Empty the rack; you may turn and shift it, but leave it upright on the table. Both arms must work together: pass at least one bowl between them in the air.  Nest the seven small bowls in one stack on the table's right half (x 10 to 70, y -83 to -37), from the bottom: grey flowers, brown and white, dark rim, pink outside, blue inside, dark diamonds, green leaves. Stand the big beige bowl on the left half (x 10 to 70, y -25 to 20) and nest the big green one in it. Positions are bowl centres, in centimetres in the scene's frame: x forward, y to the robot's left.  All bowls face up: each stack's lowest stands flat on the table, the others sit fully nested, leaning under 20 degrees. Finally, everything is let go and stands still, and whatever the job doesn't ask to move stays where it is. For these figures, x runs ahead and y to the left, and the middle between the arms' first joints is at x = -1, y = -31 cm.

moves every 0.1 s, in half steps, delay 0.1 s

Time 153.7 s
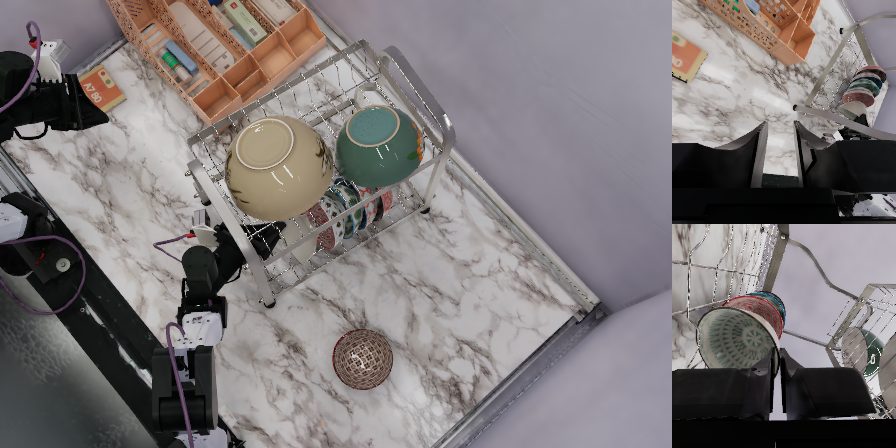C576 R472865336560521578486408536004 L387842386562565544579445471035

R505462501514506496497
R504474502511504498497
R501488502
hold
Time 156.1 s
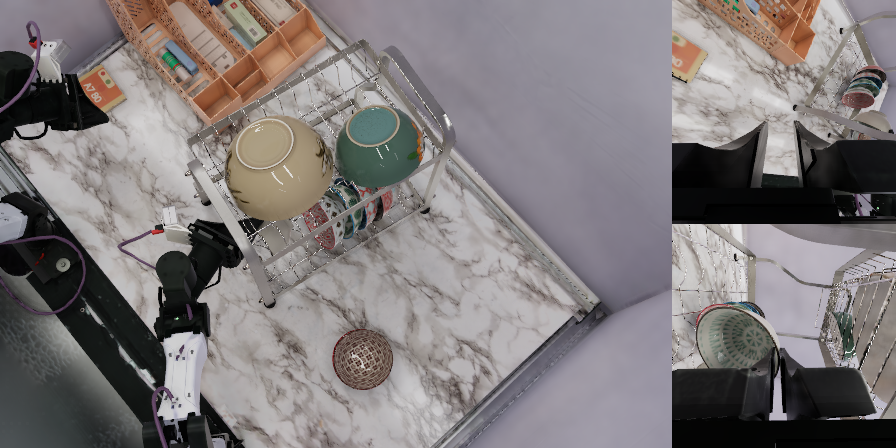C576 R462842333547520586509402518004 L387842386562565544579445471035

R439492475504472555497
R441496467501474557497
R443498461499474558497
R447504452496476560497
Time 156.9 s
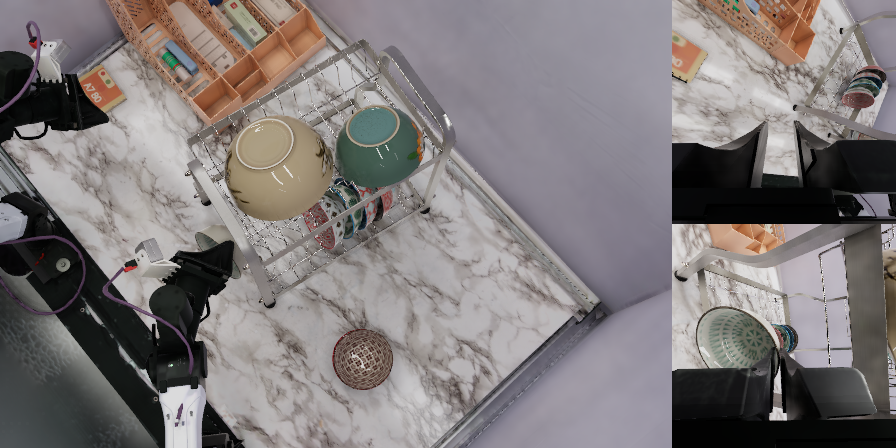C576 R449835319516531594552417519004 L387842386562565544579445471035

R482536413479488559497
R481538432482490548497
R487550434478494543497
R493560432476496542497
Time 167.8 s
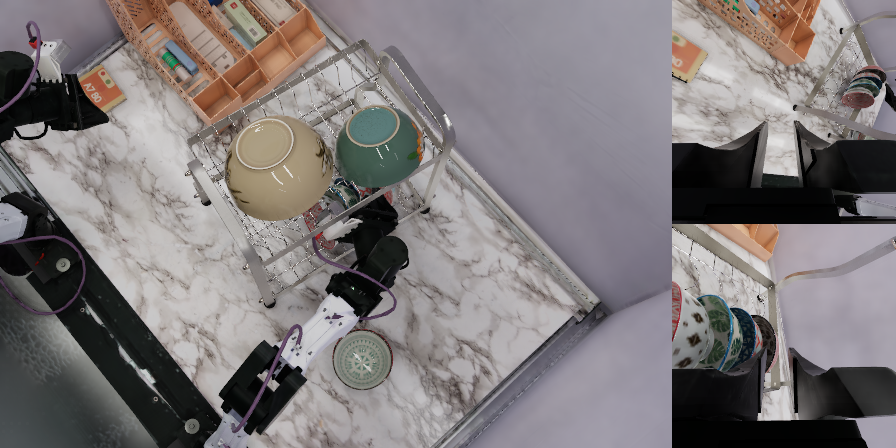C576 R515858349482521596558424528026 L387842386561565544579445471035

R504492528499504494500
R503492529499504494500
R505490525499504494500
R507486519499504494500
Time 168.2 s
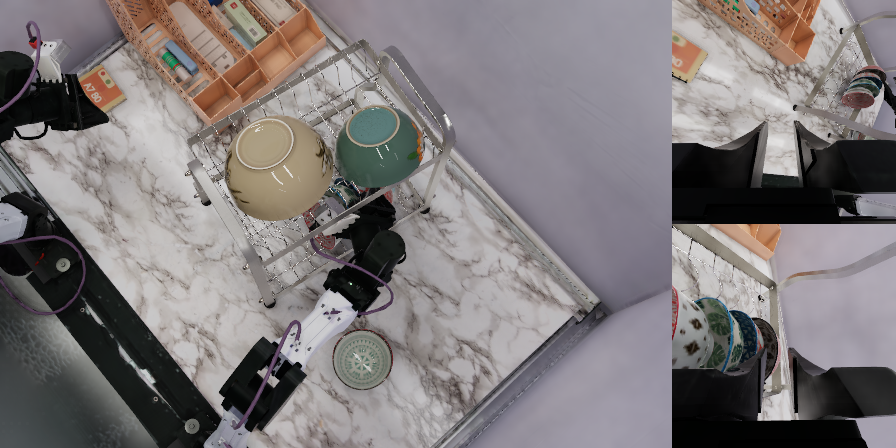C576 R514860352483523596558424529026 L387842386561565544579445471035

R510482517501504495500
R512480516501504495500
R511480515502504496500
R511482515502504496500
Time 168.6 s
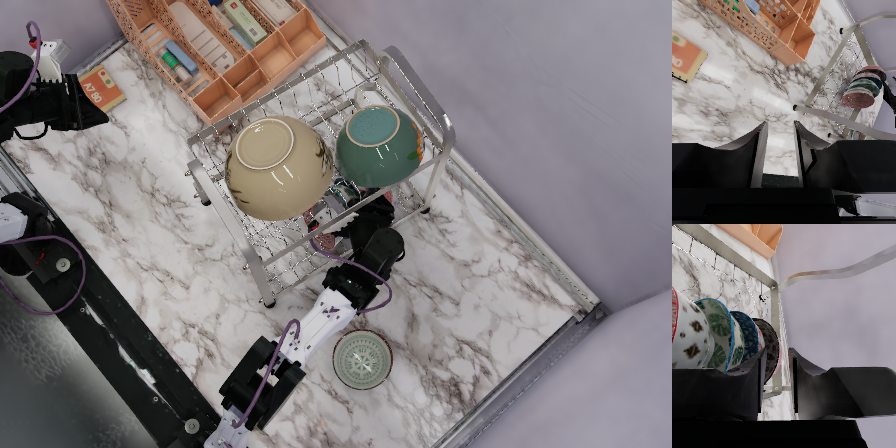C576 R514860352483524595557424530026 L387842386561565544579445471035

R507484512
R504490507
R502498503
hold
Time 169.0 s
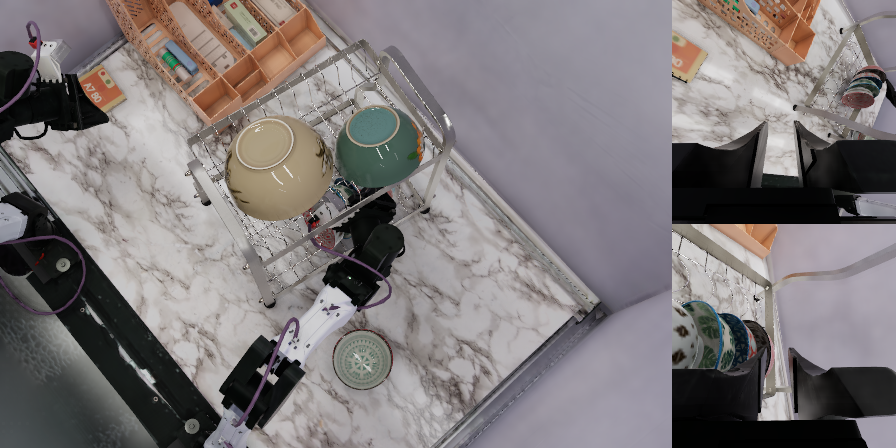C576 R515858354485524596556422528026 L387842386561565544579445471035

hold
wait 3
R498510501
R498522501
R497532502
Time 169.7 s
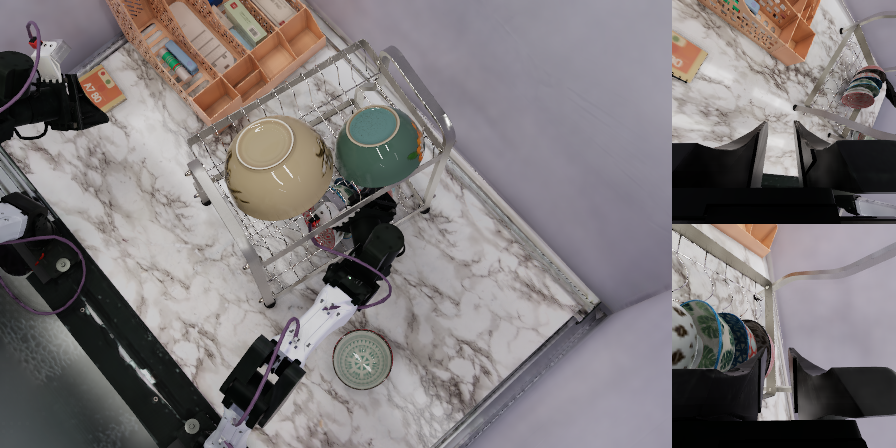C576 R515858354485524596556422528026 L387842386561565544579445471035

R497542502
R495536499
R494530497
R493520495
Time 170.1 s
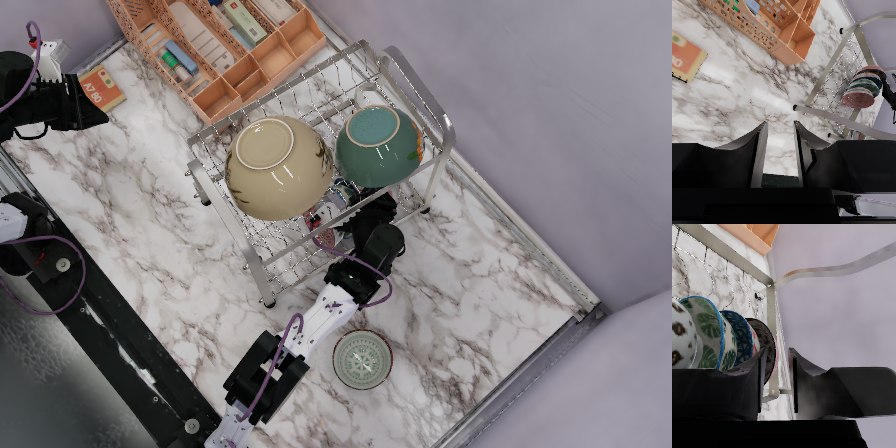C576 R515862355485523596556422528026 L387842386561565544579445471035

R493514495
R494518501
R495522507
R498524513
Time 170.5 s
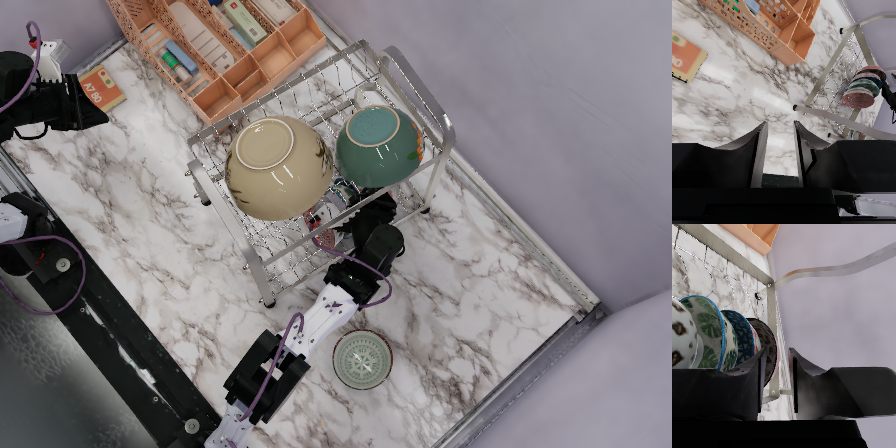C576 R515862355485523596556422527026 L387842386561565544579445471035

R502522515
R503514512
R499512514
R498512517
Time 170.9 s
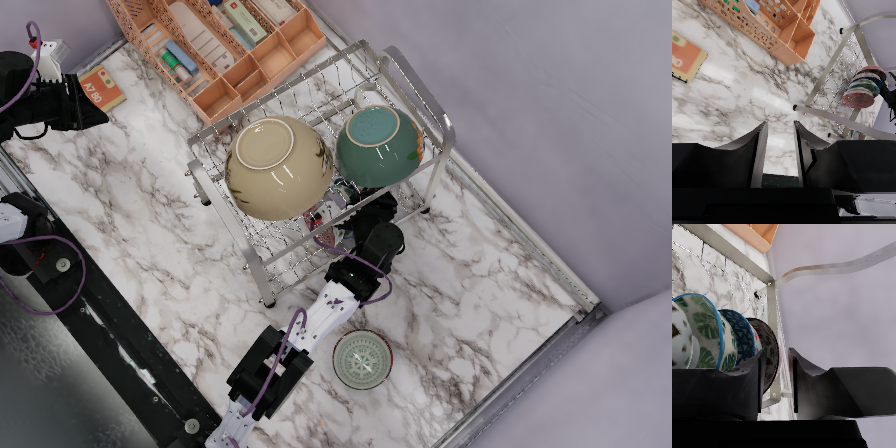C576 R516864357486523596556421527026 L387842386561565544579445471035

R496510514
R497512515
R496512516
R496512514
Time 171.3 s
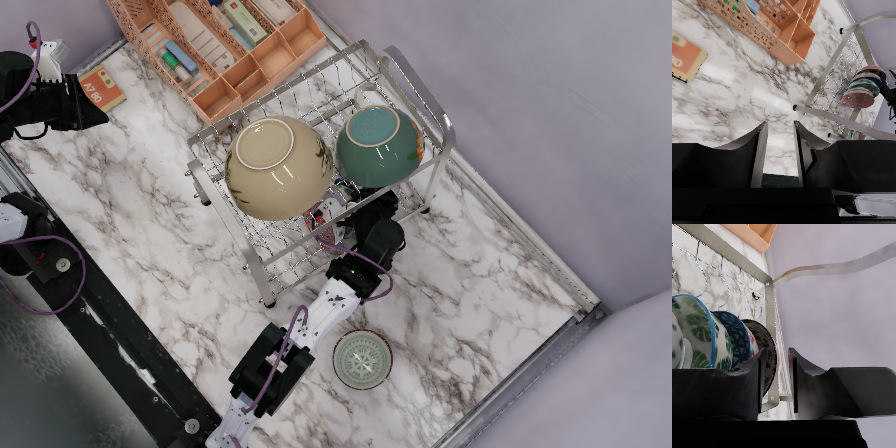C576 R517864358486522596555421526026 L387842386561565544579445471035

R494512510
R493512504
R492512502
R492512502
R492512502
R492512502
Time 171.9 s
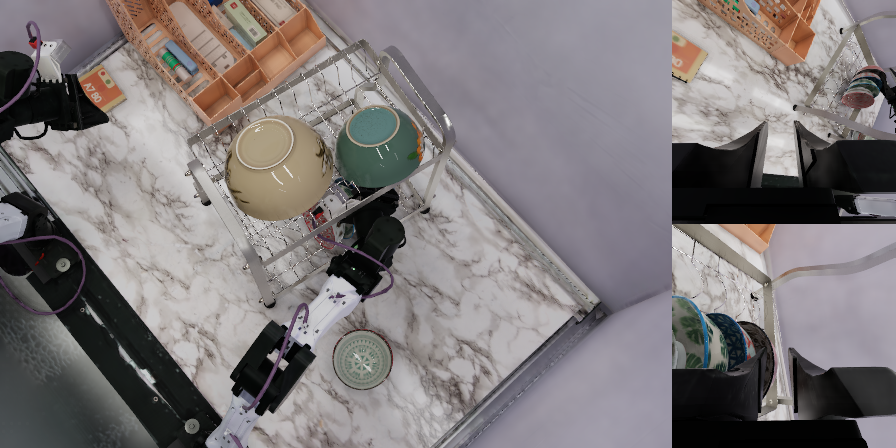C576 R517864360486522597555421526026 L387842386561565544579445471035

R494512501
R494512501
R494512501
R493510500
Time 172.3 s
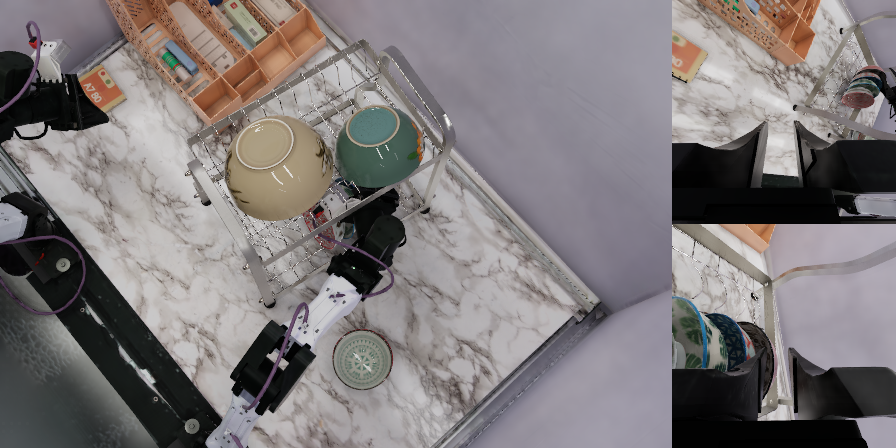C576 R517864360486523596556421526026 L387842386561565544579445471035

R493510500
R493510500
R493510500
R493510500
R495510499
R495508499
R495510499
R495510499
R495510499
R495510499498498501474
R495508499498498501474
R497502499500498500484
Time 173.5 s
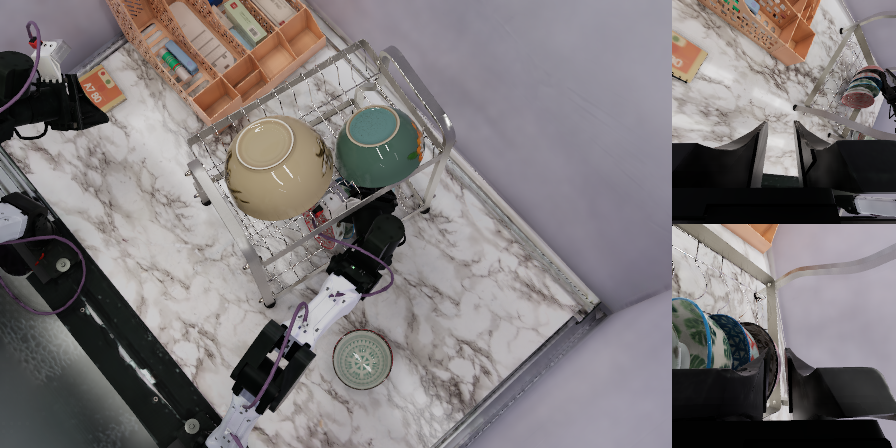C576 R516865360485523596556422528011 L387842386561565544579445471035

R501498497500498500495
R500500496500498500495
R500500496500498500495
R501498497502500499495
R501500497502500496495
R501500497505500493495
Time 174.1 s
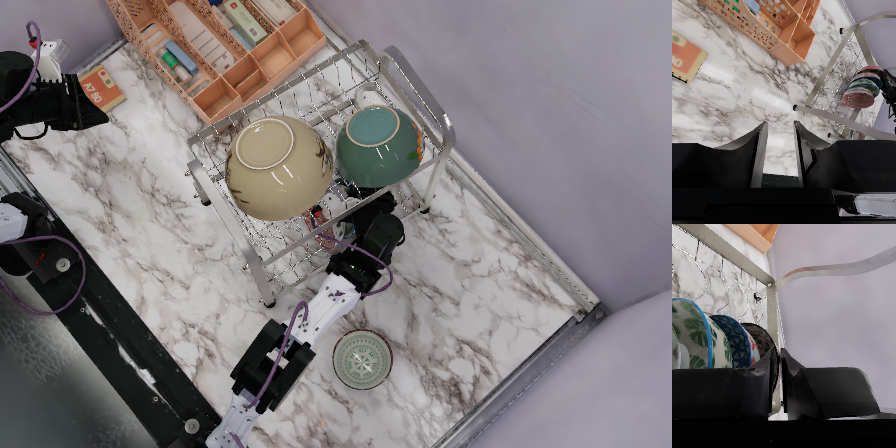C576 R516865360485523596555422528006 L387842386561565544579445471035

R501500497507500489495
R501498497509502483495
R501498497511502482495
R502494499511502482495
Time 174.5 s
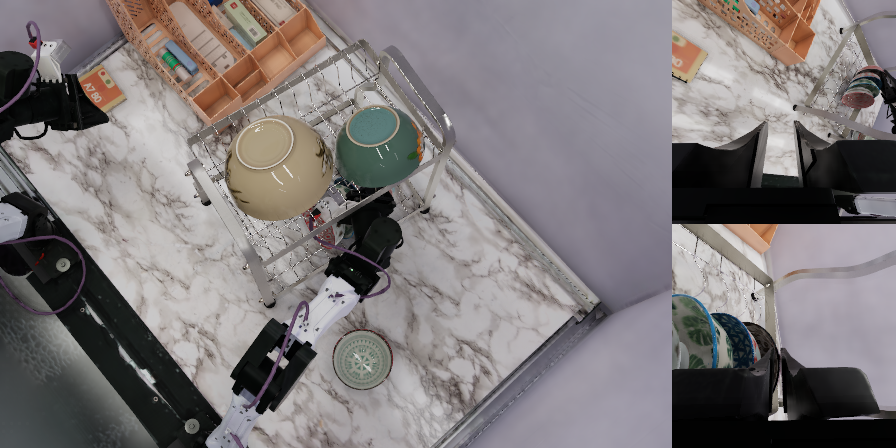C576 R516866360486521597552419526006 L387842386561565544579445471035

R500492500510504481495
R500492500509504479495
R498494501509504476495
R499492503510504473495
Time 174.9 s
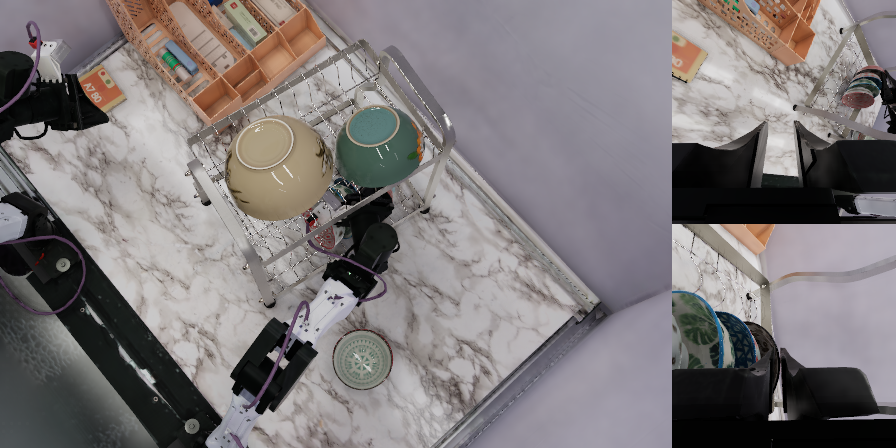C576 R516865360486517598546414521006 L387842386561565544579445471035

R499492503509504472495
R498492504508504470495
R498494504508504470495
R498492504510504469495
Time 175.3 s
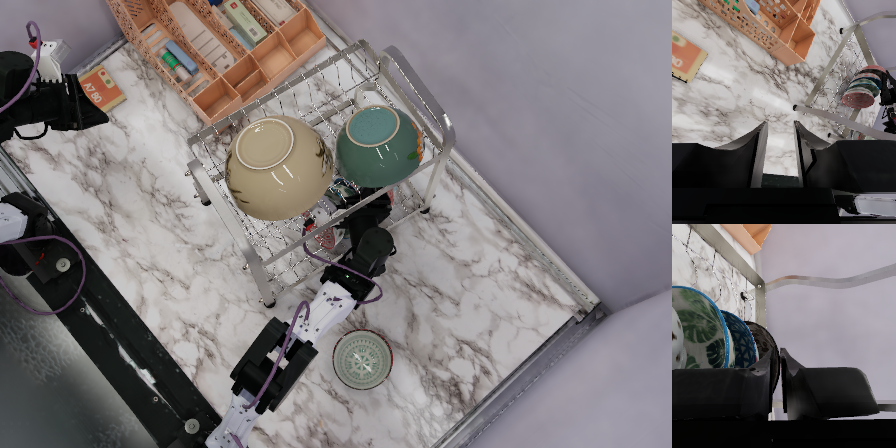C576 R516864359487513598538409517006 L387842386561565544579445471035

R498492504510506469495
R499492505509506472495
R497490506509506472495
R497488506509506472495
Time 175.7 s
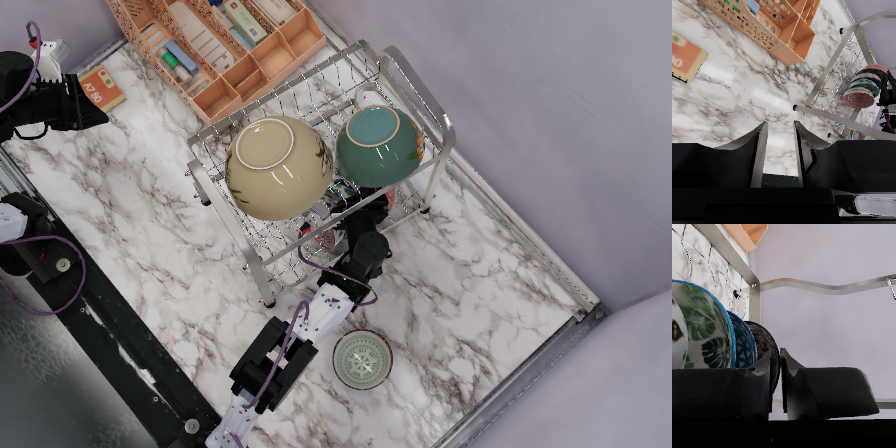C576 R515863359488510599529405513006 L387842386561565544579445471035

R497490506509506472495
R499486505508506474495
R500484507508506477495
R502480508508506482495
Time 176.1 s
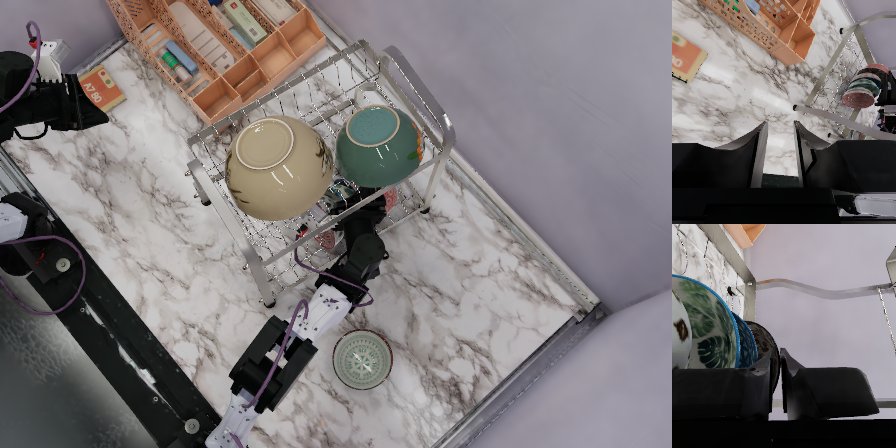C576 R515862359489508599521403510006 L387842386561565544579445471035

R503476510508506482495
R503472510508506482495
R506466510510506481495
R506466510508506482495
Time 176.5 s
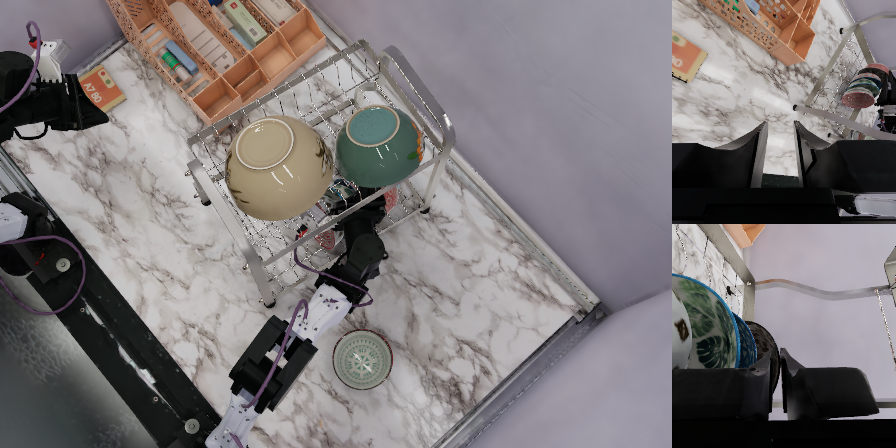C576 R515862359489508599520402510006 L387842386561565544579445471035

R506468510508506482495
R506468510508506482495
R506468510509506483495
R506468510509506483495
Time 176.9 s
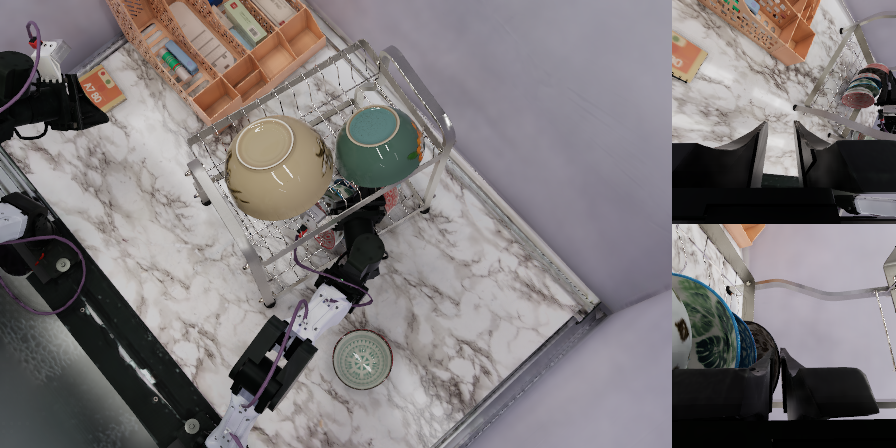C576 R515862359489508599519402510006 L387842386561565544579445471035

R506468510507506484495
R506470510507506484495
R507472508507504489495
R504472507507504489495
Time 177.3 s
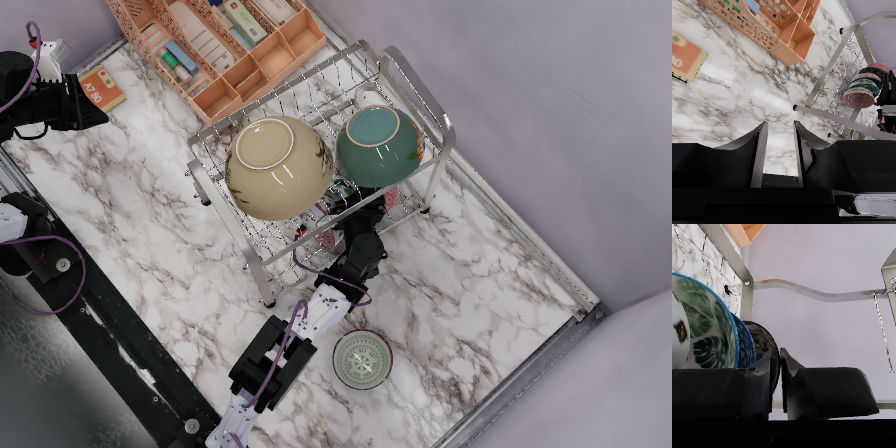C576 R515862359489508599517402509006 L387842386561565544579445471035

R504472507507504489495
R507472508507504489495
R504472507507504489495
R504472507507504489495
R504472507507504489495
R504472507507504489495
R506472506507504489495
R506472506507504489495
R507470508507504489495
R510466510508504486495
R510462510508504486495
R513458511510504485495
R515454510511504487495
R517448509512504488495
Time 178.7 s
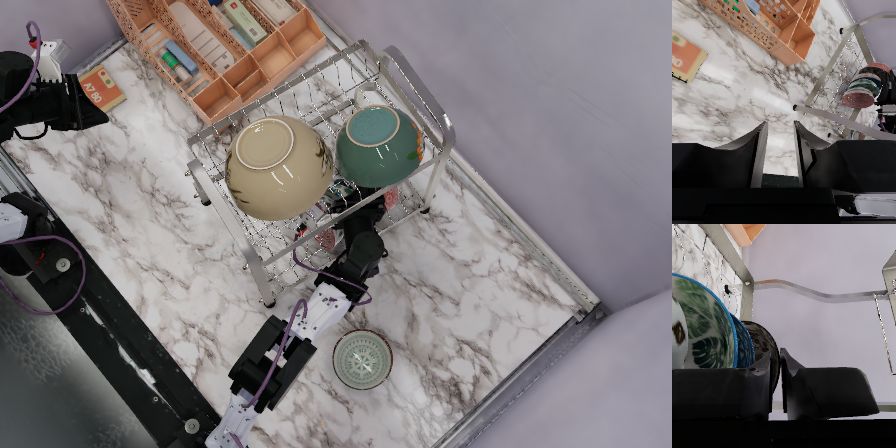C576 R515862360489508599516402510006 L387842386561565544579445471035

R517444509513504490495
R518436508515504489495
R520438507515504489495
R521438504516504488495
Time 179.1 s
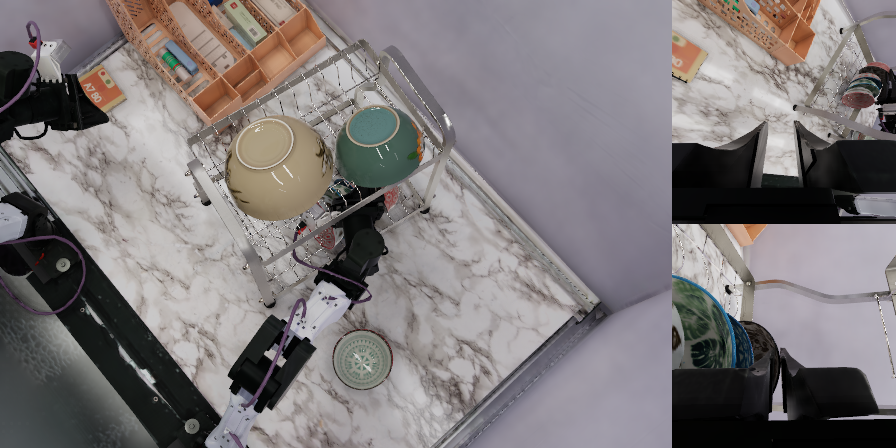C576 R515862361489510599516402511006 L387842386561565544579445471035

R521438504516504488495
R522438501516504488495
R522438501516504488495
R522438501516504488495
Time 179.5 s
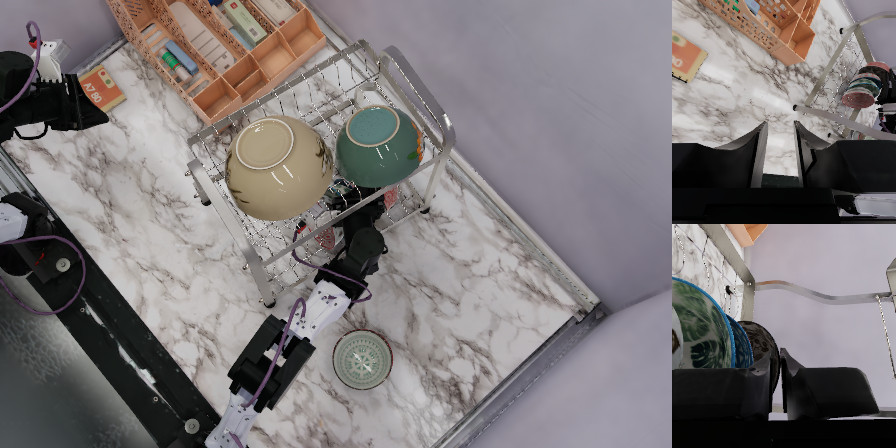C576 R515862361489510599517402512006 L387842386561565544579445471035

R522438501516504488495
R521442500516504488495
R520452498515504489495
R516464495512504493495
